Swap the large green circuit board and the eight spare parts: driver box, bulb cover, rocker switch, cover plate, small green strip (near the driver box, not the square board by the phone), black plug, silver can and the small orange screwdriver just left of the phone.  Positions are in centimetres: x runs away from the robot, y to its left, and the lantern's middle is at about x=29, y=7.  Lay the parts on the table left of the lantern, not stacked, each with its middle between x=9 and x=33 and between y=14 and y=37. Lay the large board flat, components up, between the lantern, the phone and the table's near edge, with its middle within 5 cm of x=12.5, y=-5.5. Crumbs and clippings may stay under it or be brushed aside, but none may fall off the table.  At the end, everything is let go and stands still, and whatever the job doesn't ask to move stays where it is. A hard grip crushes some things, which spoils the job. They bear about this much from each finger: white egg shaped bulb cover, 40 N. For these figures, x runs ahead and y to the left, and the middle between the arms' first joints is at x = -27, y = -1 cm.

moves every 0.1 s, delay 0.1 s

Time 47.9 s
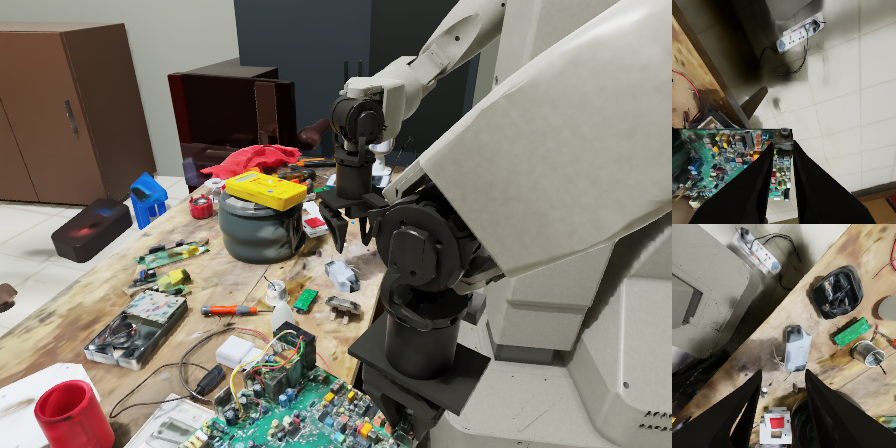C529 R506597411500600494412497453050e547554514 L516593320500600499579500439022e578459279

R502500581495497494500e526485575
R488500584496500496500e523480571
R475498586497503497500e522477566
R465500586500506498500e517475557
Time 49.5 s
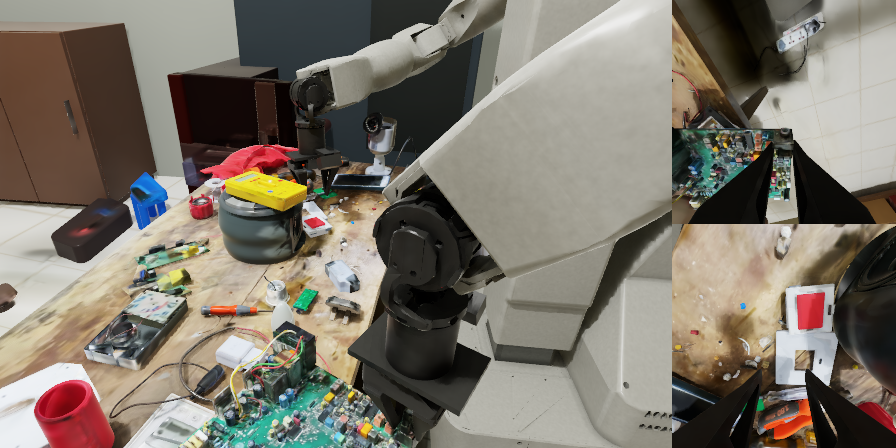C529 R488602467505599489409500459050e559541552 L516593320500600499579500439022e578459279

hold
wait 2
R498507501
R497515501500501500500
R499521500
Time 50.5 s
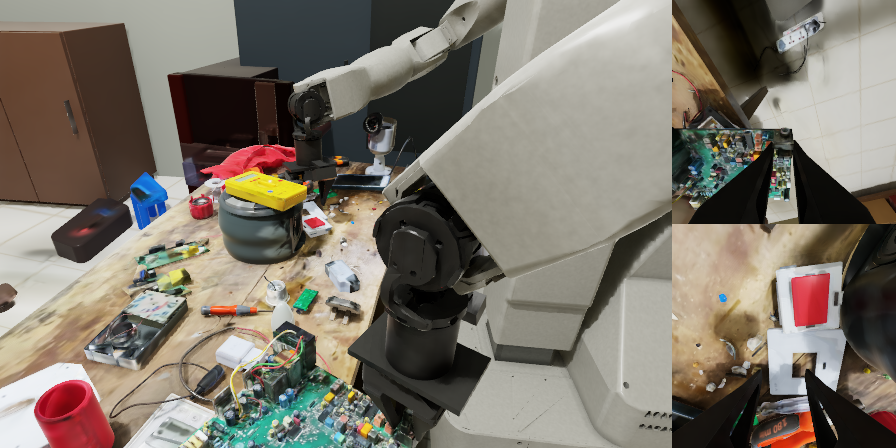C529 R486609468504599488408500462050e559543551 L516593320500600499579500439022e578459279

R502505498
R502503499500500500494
R502503499500500500494
R502503499500500499489
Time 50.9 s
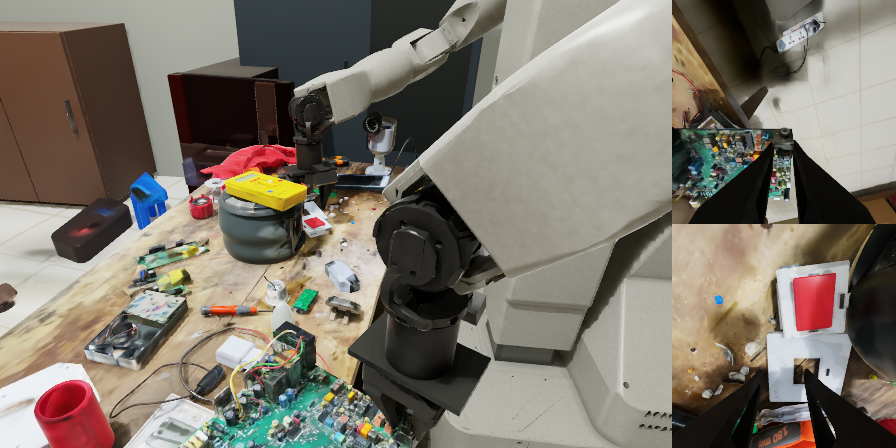C529 R486611468504599488408500462046e560544550 L516593320500600499579500439022e578459279

R502502499500500499489
R500501499500500500489
R500500500500500500489
R500500500500500500489
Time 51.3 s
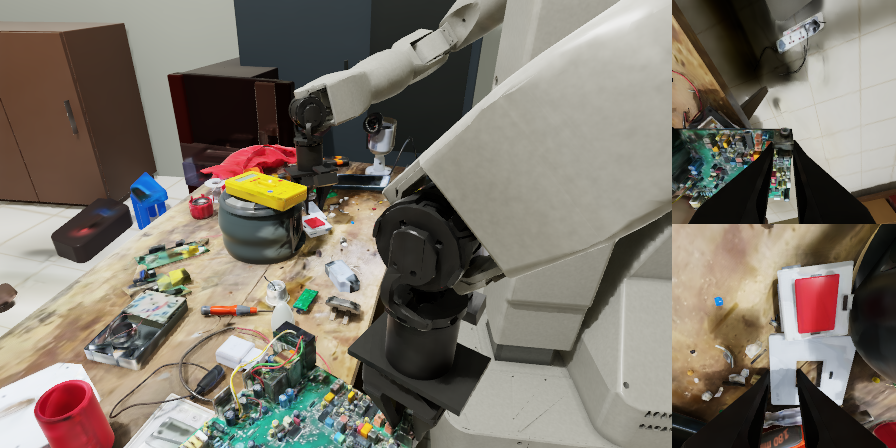C529 R487611468505599489408500462031e560544550 L516593320500600499579500439022e578459279

R500500500500500500489
R500500499500500500494
R501498502504496502494
R502497505507491504494
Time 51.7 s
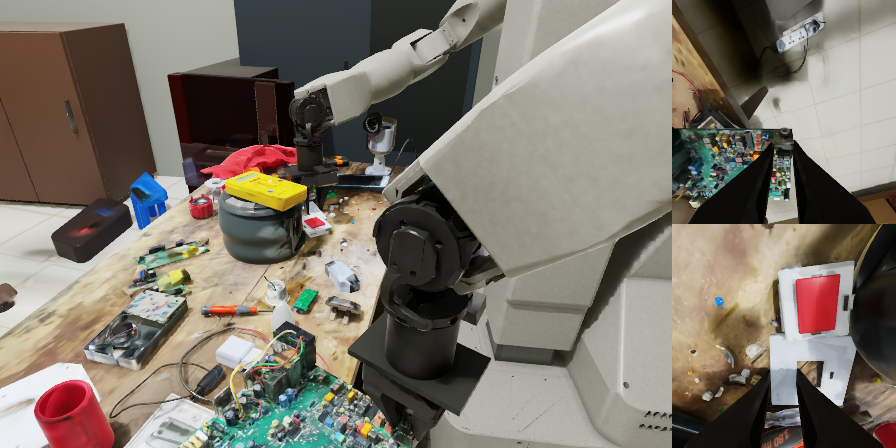C529 R487611468505599489408500461030e559544550 L516593320500600499579500439022e578459279

R503496508509489504505
R502494508509489504500
R502486510506494503500
R504479512
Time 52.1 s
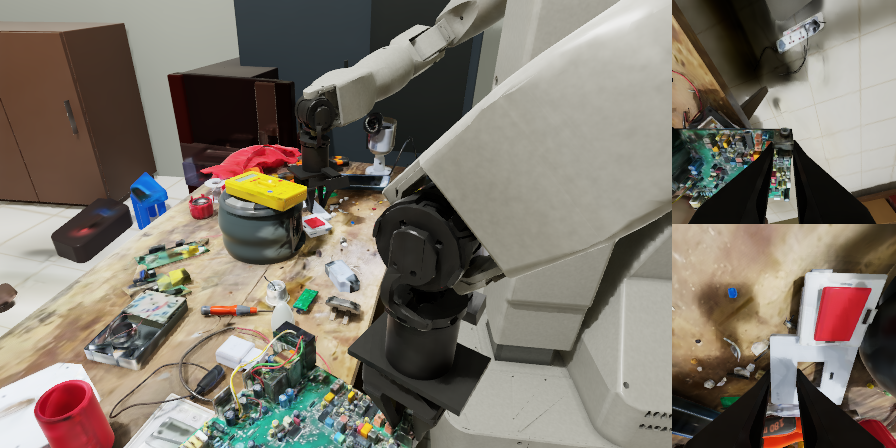C529 R488610468500600500415500448030e558541551 L516593320500600499579500439022e578459279

R510471507
R515466499
R528466476497502499500e496491506
R539469457494504498500e493497497
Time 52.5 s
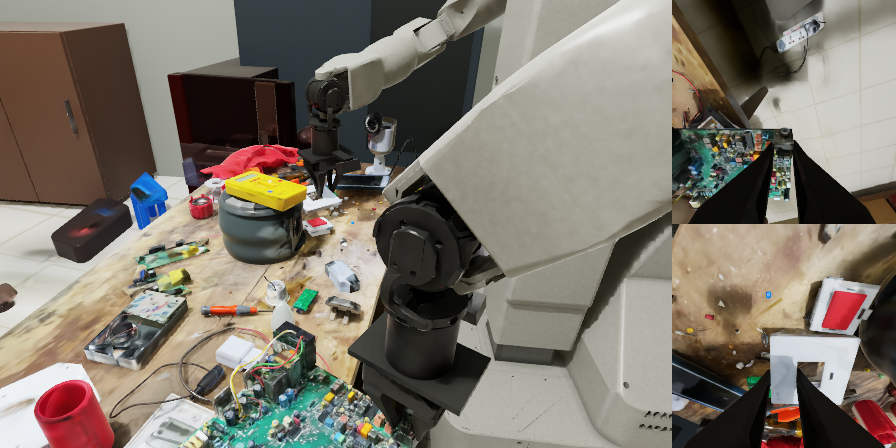C529 R495600469500600502414501449030e558538555 L516593320500600499579500439022e578459279

R538475442489505495500
R532481434485507493500
R523490428484509492500
R518494425484510492500
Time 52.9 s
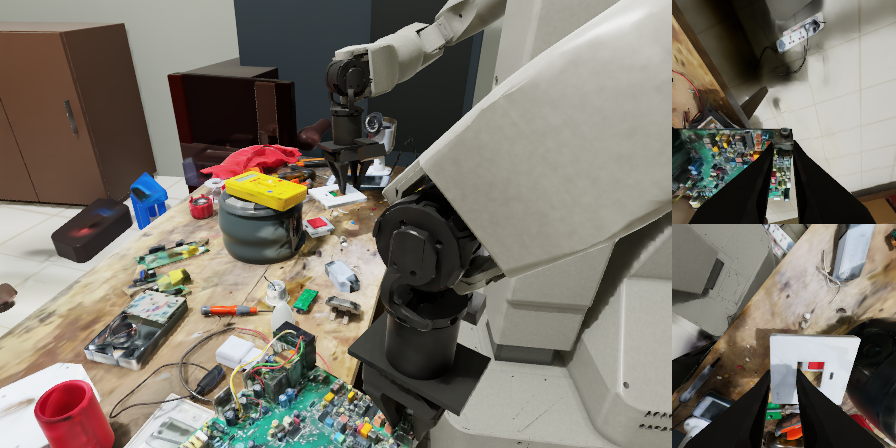C529 R507591447506599485410499457030e556542549 L516593320500600499579500439022e578459279

R506495423486510494500
R497496424488511495500
R483497426492512497500
R472495426494513498500e490523427
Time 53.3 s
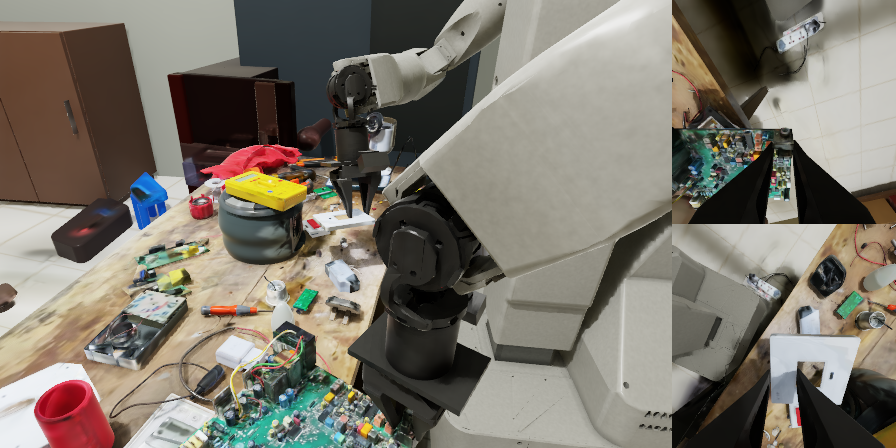C529 R508590419509594467404499471030e555553531 L516593320500600499579500439022e578459279

R455498434501514500500e480511423
R441501438506516501500e470500418
R429510452512515500500e461486420
R415514465516514501500e454474420
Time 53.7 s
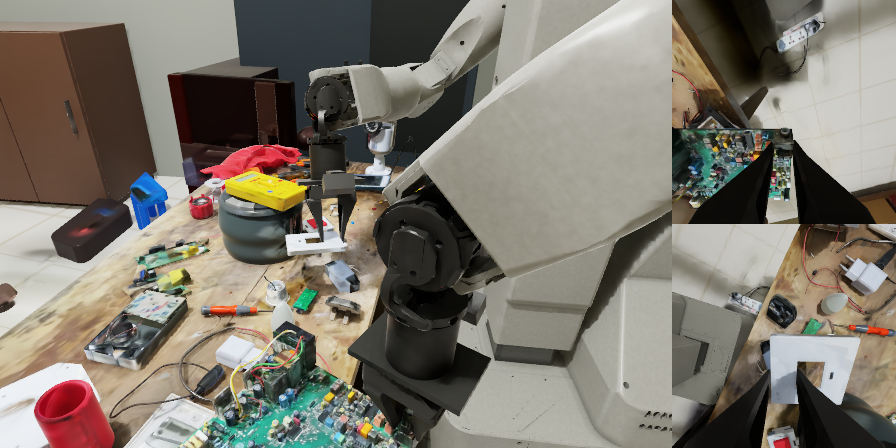C529 R495591401505594467401500486030e549557509 L516593320500600499579500439022e578459279

R410521482517512501500e457470428
R411528496517510501500e463469433
R431535506512506500500e479480449
R450540512507503500500e492490463
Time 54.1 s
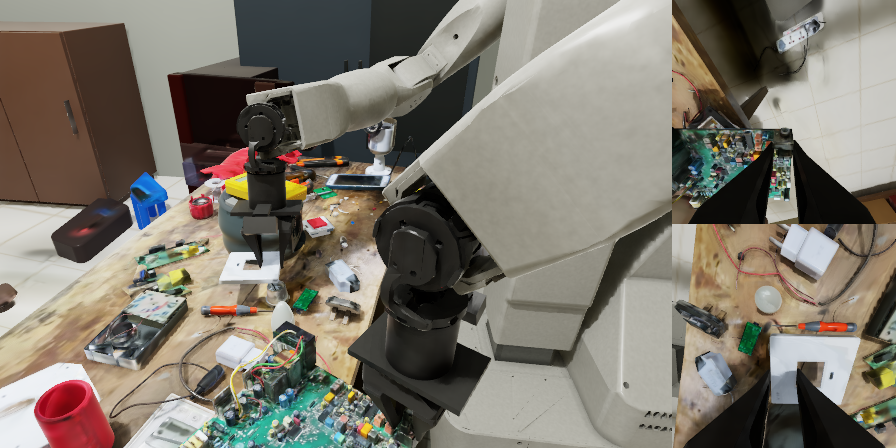C529 R470599396501598483400500497030e539551490 L516593320500600499579500439022e578459279

R474534512504502500500e501499479
R496527510
R504514502
R502505500
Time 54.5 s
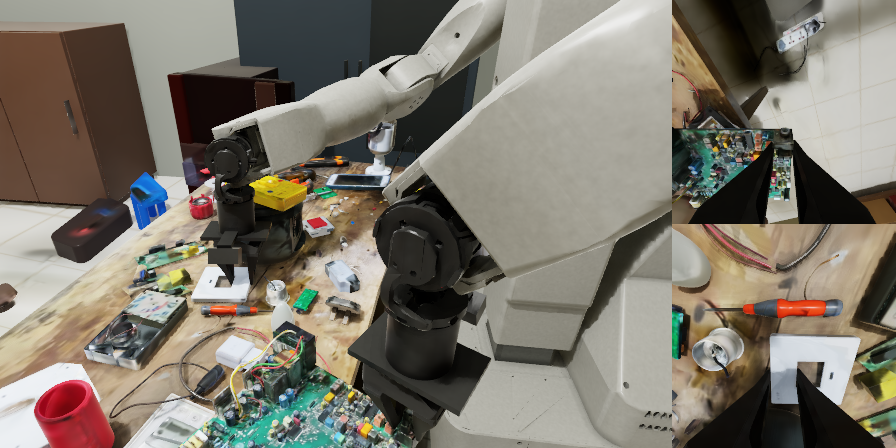C529 R459611401499599489400499500030e537549482 L516593320500600499579500439022e578459279

R501501499499500499515
R501501500499500499515
R501501500500500499511
hold
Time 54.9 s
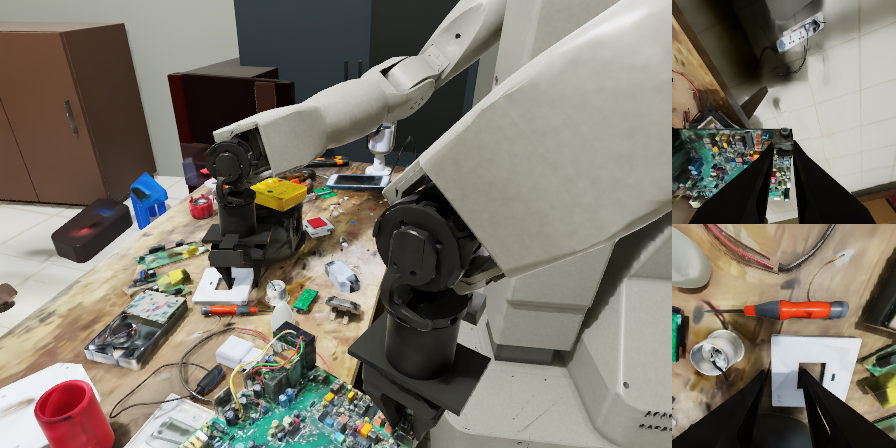C529 R459612401500599488400500500043e538550481 L516593320500600499579500439022e578459279

hold
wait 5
R500491497
R499482495
R506466489500499501500
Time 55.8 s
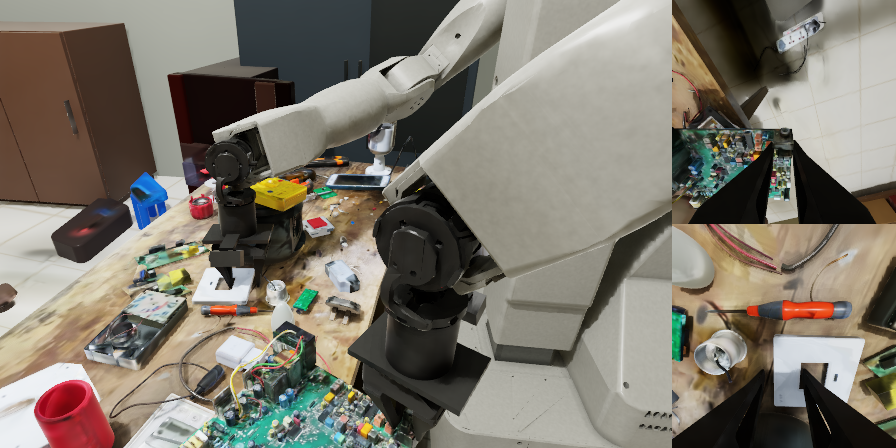C529 R460611400502599488400502500044e537549482 L516593320500600499579500439022e578459279

R513453485500497502500
R529457489501484505500
R539467497503473508500
R541481510504467508500e499500537
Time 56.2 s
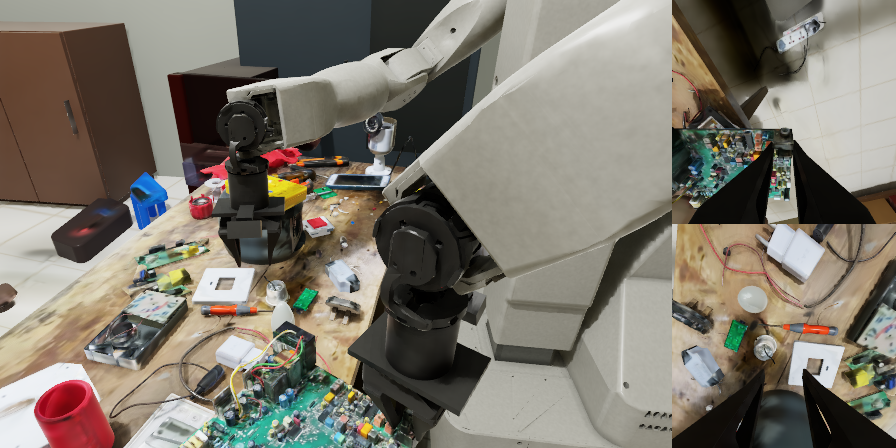C529 R470594394500599489401498484044e534546487 L516593320500600499579500439022e578459279

R535491520504467508500e500499539
R529496525504468508530
R528498527505468508530
R522496527504467508518
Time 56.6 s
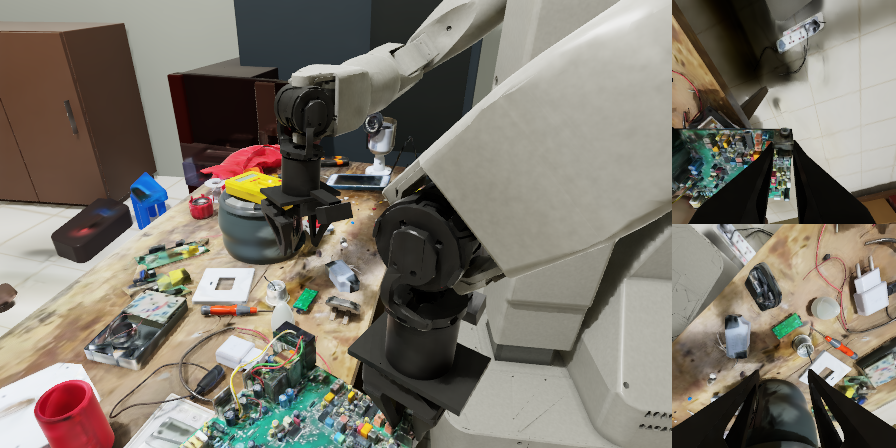C529 R486592399494600493421491440064e534545501 L516593320500600499579500439022e578459279

R518496529504467508500e492480544
R515498532504467508500e492476546
R511498535504467508500
R506498536503468509500
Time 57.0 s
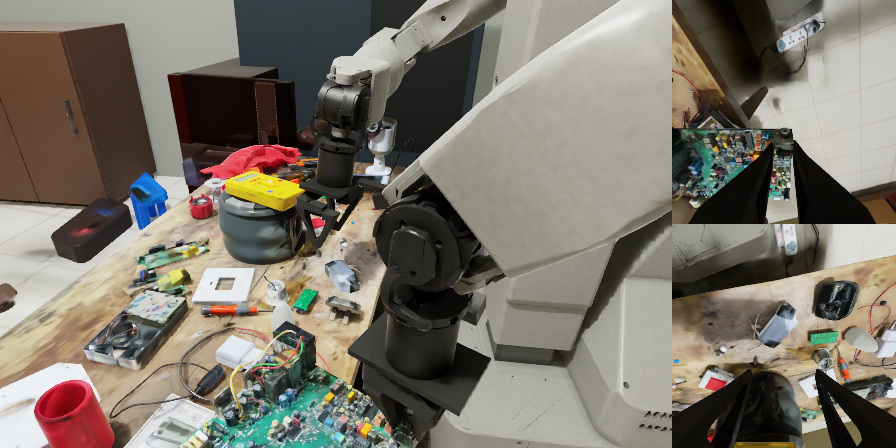C529 R495592409487599494461489409074e533539517 L516593320500600499579500439022e578459279

R506500537504468509500
R506503541505467507500
R501503542504467507500
R493503549504468508500e522489548
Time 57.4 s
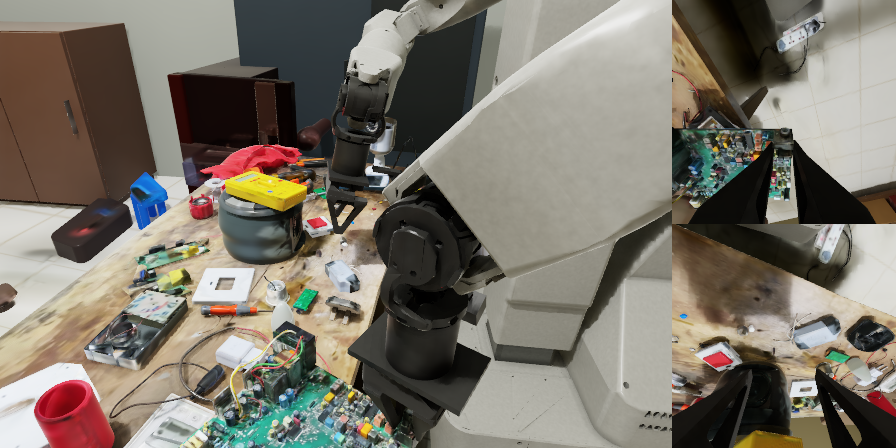C529 R499593422481598490510492401074e534532534 L516593320500600499579500439022e578459279

R489505554504469509500e529492550
R490515555503477505500
R491522556504483502500
R486517539502493502500
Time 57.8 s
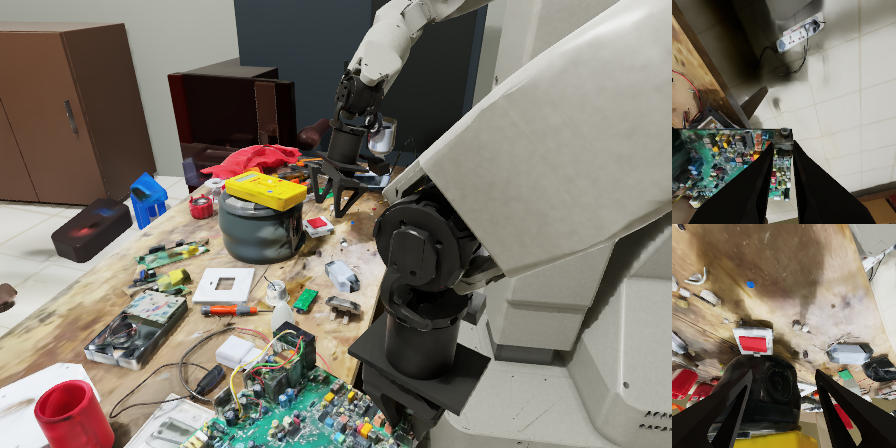C529 R495597441476596484549498413074e542527550 L516593320500600499579500439022e578459279

R482511524e510501510
R491504505e505505501
R501502499
R506504499
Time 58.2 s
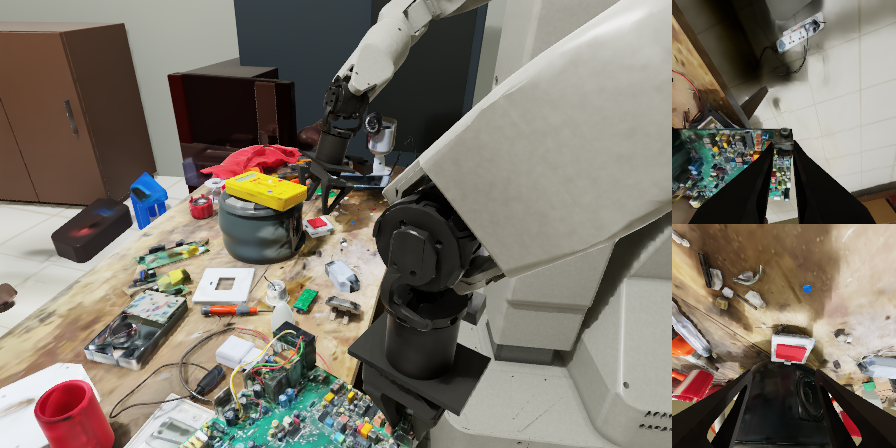C529 R489600450473595485551501414074e546525556 L516593320500600499579500439022e578459279

R504502499
R502501499
R502500499
hold
hold
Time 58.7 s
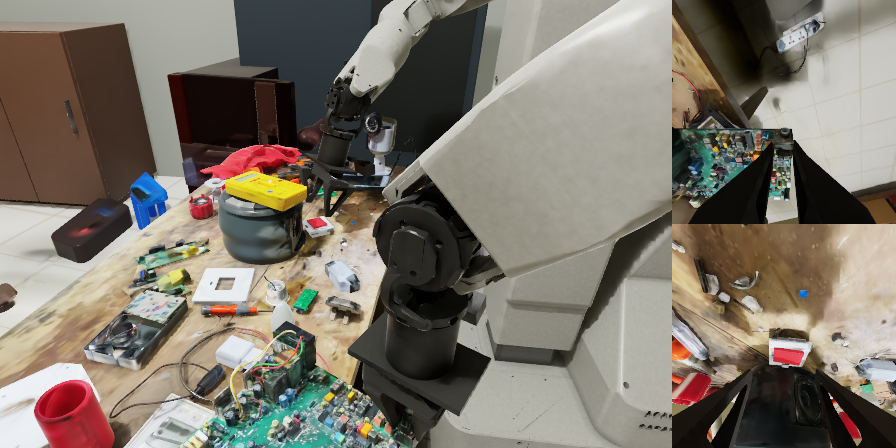C529 R490600450474595485552501414074e546526556 L516593320500600499579500439022e578459279

hold
hold
R502508498503501496500
R504515495505502493500
R500519492503501495500
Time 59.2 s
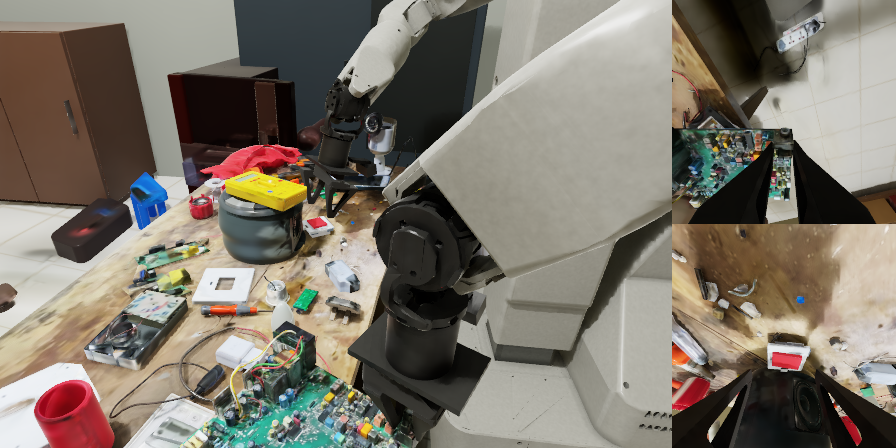C529 R491602450478597488551501414074e546526554 L516593320500600499579500439022e578459279

R499520491501501497500
R498518496
R497515500
R497508500500500501494
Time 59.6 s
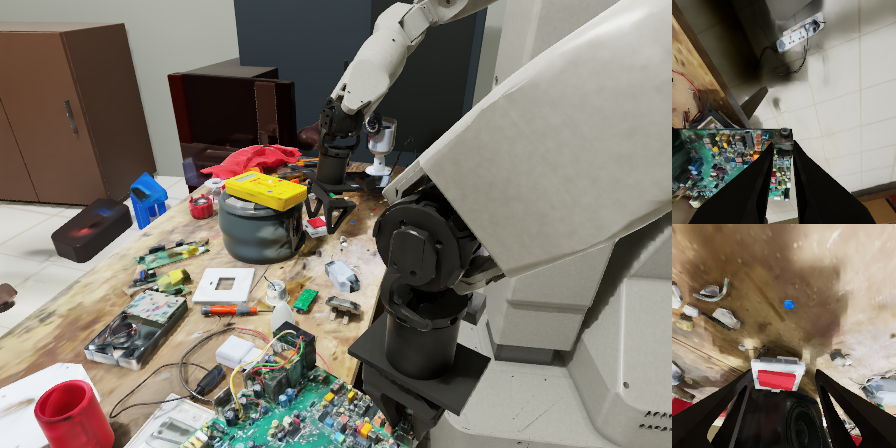C529 R491609447482598490550500413074e543529549 L516593320500600499579500439022e578459279

R497503500500500501494
R498500500500500500489
R499500500500500500489
R498499500500500501489
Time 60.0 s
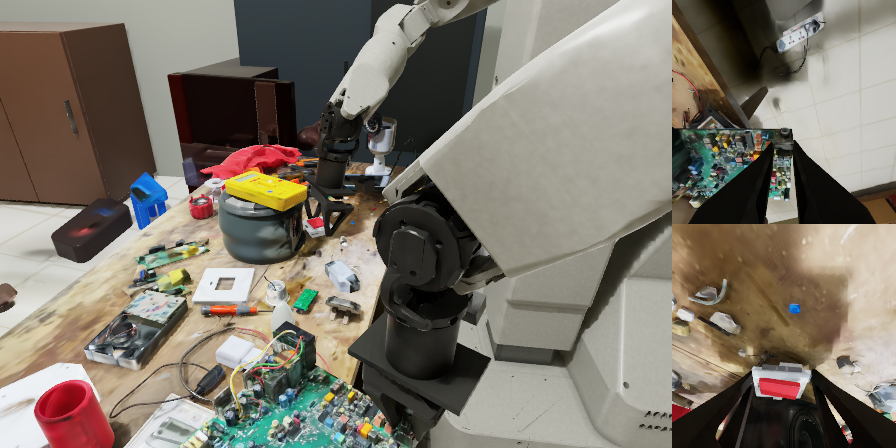C529 R491611448482598490550501413062e544530549 L516593320500600499579500439022e578459279

R498499500500500501489
R499500500500500500489
R499500500500500500494
R505491499500500500494
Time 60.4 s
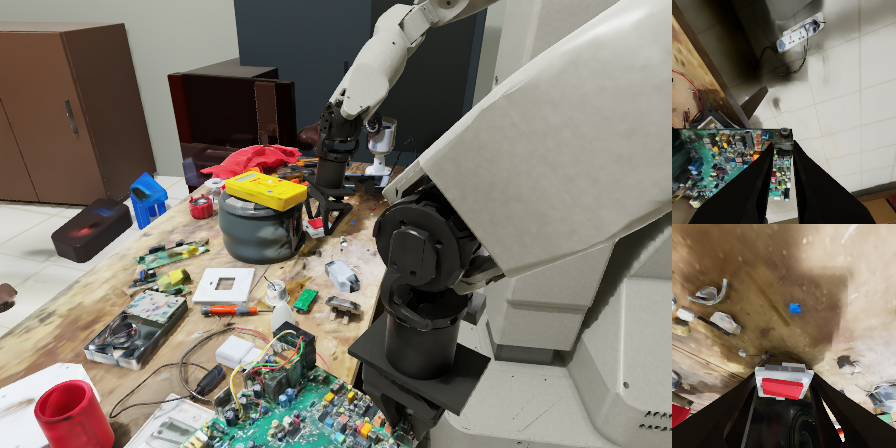C529 R491611448482598490550501413057e544530549 L516593320500600499579500439022e578459279

R512483498500500500494
R519478485499506500505
R519477475499513501500
R513483464499524500500
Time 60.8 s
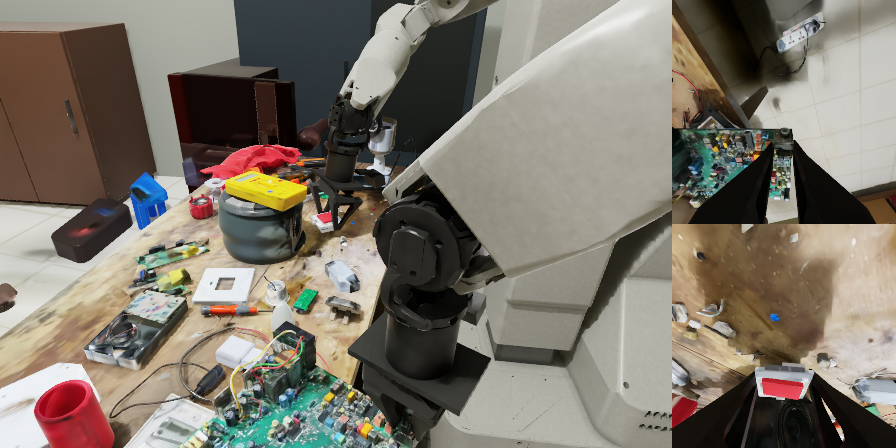C529 R495606446481598493544502410057e544531548 L516593320500600499579500439022e578459279

R512490453498531499500e501539455
R507496450498533499500e502541447
R504500453498536499500e499535444
R498501454499536498500
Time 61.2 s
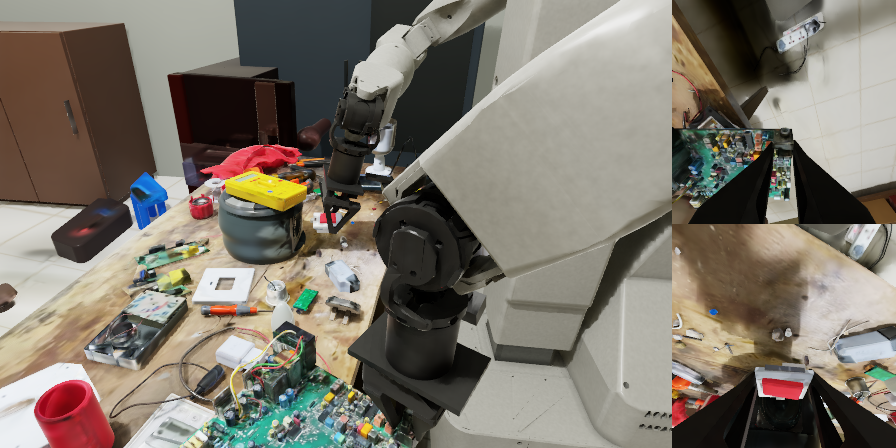C529 R496601432478598501501502400057e543541533 L516593320500600499579500439022e578459279

R492499453499535499500
R479502453498532500500
R472507454499530500500e484503439
R475515468500518500500e485496457
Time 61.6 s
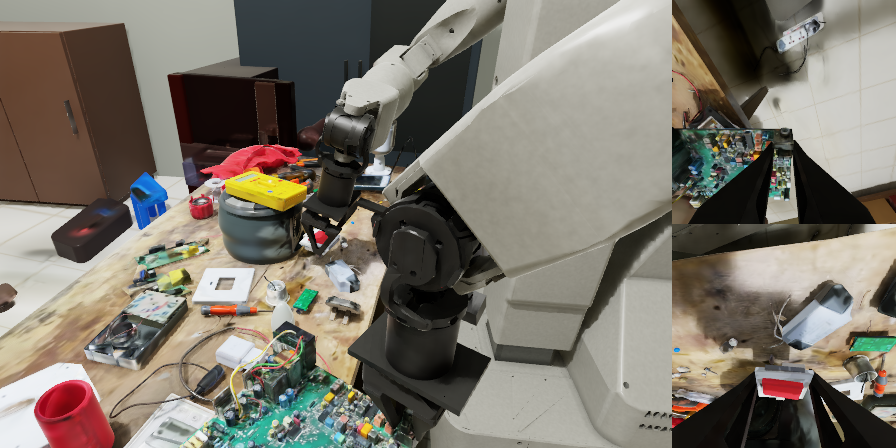C529 R491602416482598510456501410057e540549513 L516593320500600499579500439022e578459279

R478518481500506500500
R483516494
R489518505
R495512505e495495501
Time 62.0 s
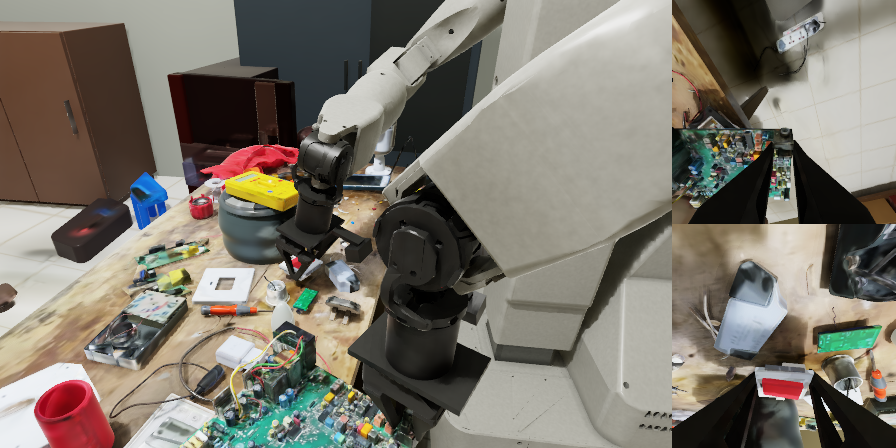C529 R484609408482598511447500415057e537548501 L516593320500600499579500439022e578459279

R499504501e493492502
R501500501501500499515
R498499501500501500516
R499500501500501500511
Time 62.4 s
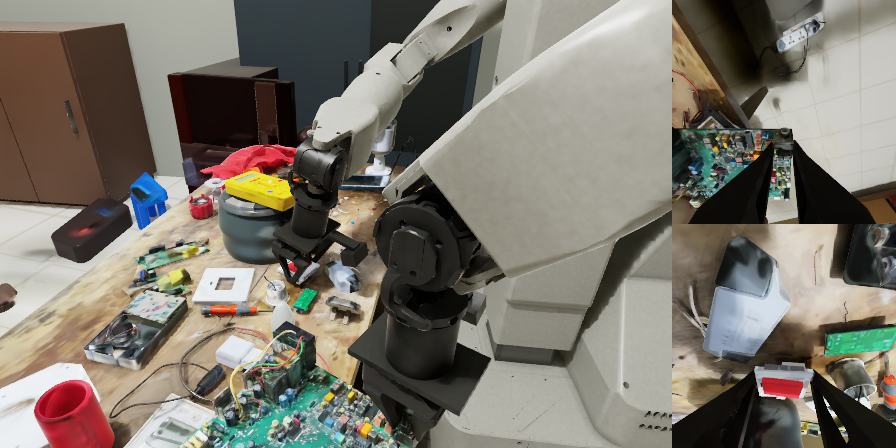C529 R483611409483598511447500415065e535547502 L516593320500600499579500439022e578459279

hold
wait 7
R507489498 L505499509
R514478496 L509498519500501500490
R525468504499498500500 L518497536501503499490
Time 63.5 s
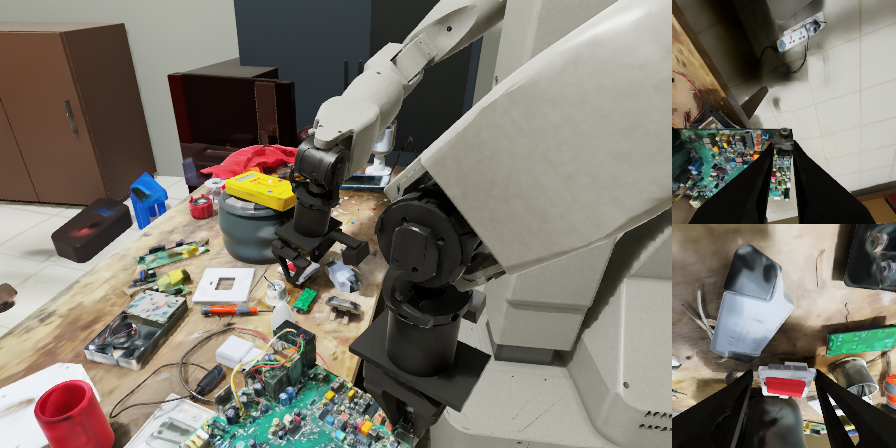C529 R485609409484598512446501416071e535546503 L517592322500600499580500440022e578460279

R530463516499497499500e492483533 L522496546501504500490
R532469542498495497500e496479556 L526496557501505500490
R528475562499494496500 L529497563501506500490
R526480577498493495500e515478583 L528499567502508500490
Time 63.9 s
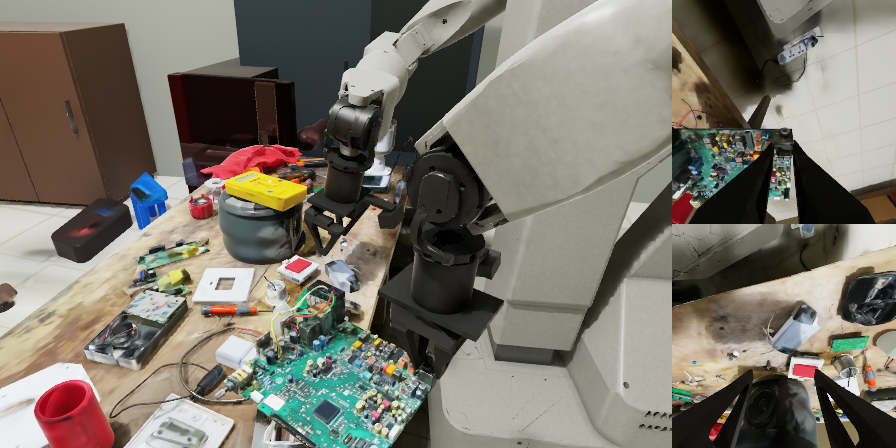C529 R498596414486599508451500413071e534541514 L525590339499600498576499435022e578464278

R531484584497490492500e523473590 L526500564502508500490
R522488563498492494500e515473568 L518501543502505500490
R516485572497492494500e521468574 L513502537502505500490
R508488554498494497500e515473554 L509501527500505500490
